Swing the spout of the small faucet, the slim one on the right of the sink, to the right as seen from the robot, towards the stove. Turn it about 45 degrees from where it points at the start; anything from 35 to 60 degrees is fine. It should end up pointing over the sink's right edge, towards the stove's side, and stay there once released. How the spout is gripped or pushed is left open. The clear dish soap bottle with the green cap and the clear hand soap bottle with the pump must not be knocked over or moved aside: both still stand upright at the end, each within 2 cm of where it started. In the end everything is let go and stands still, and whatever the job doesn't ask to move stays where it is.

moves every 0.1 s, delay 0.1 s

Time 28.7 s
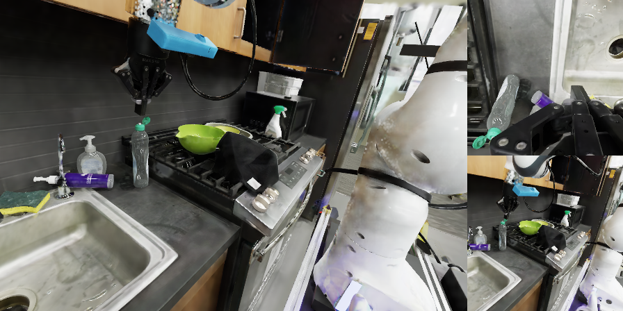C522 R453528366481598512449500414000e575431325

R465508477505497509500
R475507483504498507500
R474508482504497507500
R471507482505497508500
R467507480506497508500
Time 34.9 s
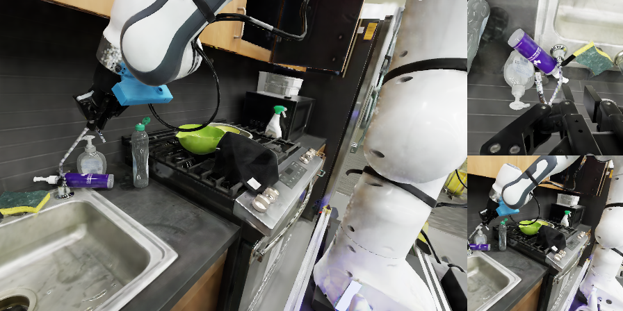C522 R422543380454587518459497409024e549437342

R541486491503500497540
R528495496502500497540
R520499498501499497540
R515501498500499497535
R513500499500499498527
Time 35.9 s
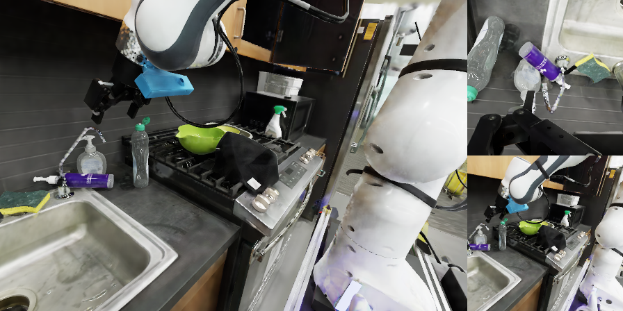C522 R434538377456587520459501409088e560433331

hold
R498501500
R498501500
R498501500
R498501500
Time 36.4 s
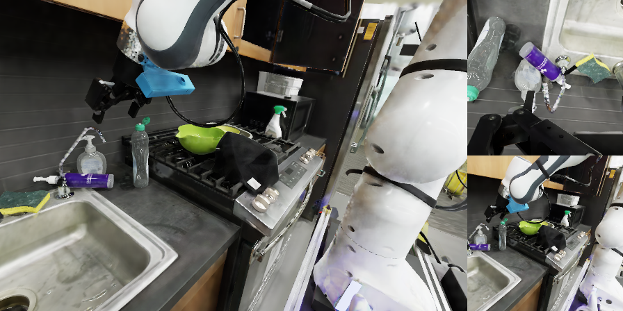C522 R434538377456587520459501409088e561433330

R498501500
R498501500
R498501500
R498501500
R498501500
R498501500
R498501500
R498501500
R498500500
R498500500
R498499500
R498499500
hold
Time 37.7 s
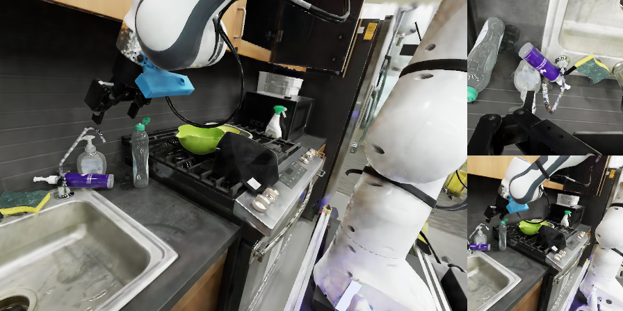C522 R434538377456587520459500409088e560433331

done
